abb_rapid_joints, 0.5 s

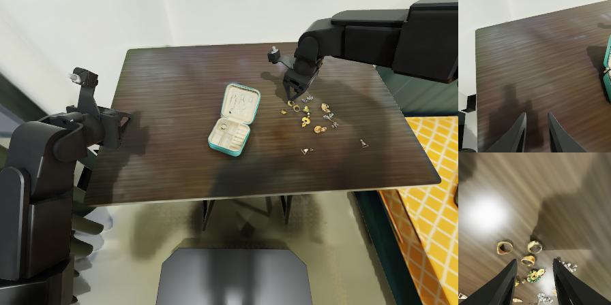R joints -78 21 106 -51 -83 22 64, 684 -167 45, 2 0 -100, 82 -57 2, 40. L joints -1 -20 10 119 29 -12 -65, 518 266 126, 79 -21 -57, -26 -97 0, 24. Torso joints 100. Base. Camera 218 26 486, 50 0 -86, 1 -100 0
T_ROB_R: MoveAbsJ [-78.3,21.1,106.4,-50.8,-83.4,22.4,64.2], vmax, fine, tool0;
T_ROB_R: g_MoveTo 39.9;
T_ROB_L: MoveAbsJ [-0.7,-19.7,9.5,118.6,29.1,-11.7,-64.6], vmax, fine, tool0;
T_ROB_L: g_MoveTo 23.9;
Set_torso [100.0];
Set_base [0.0,0.0,0.0];

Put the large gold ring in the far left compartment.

T_ROB_R: MoveAbsJ [-77.1,20.2,106.4,-48.5,-82.9,23.4,63.1], vmax, fine, tool0;
T_ROB_R: g_MoveTo 41.4;
T_ROB_L: g_MoveTo 24.3;
